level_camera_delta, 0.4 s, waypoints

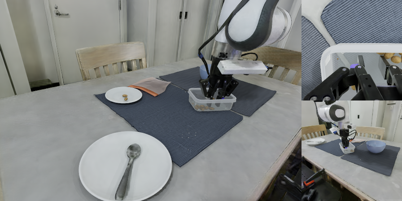R 244 303 572, 0 100 0, -99 0 -15, 30. Camera 324, 3 47 88, 100 -5 0

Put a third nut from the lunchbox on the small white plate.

R487497491500502500500
